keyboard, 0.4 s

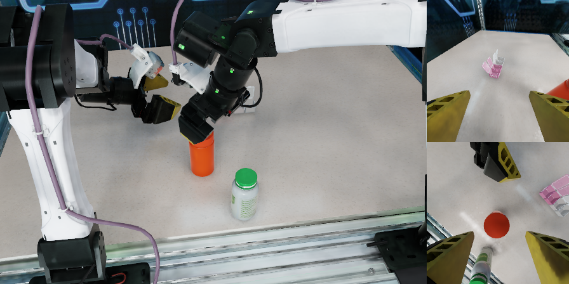R -14 483 544, -28 93 24, 59 -3 81, 81. L -103 518 679, 86 37 36, 38 1 -92, 93. Camera 620, 0 70 71, 100 1 0

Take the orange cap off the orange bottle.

R> a1 f3 s3 x1 L> f1
